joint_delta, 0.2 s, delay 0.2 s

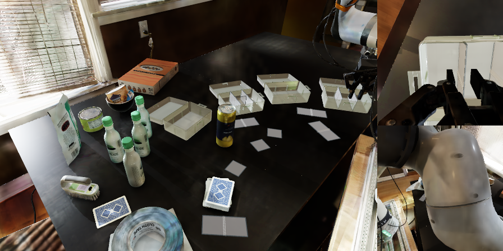R joints -32 49 -40 -114 55 143 -36, 163 -561 50, 1 -2 -100, 95 30 1, 28. Camera 195 495 546, 49 -63 -60, -80 -60 -3

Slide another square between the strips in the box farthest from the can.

R505493494497496498503501
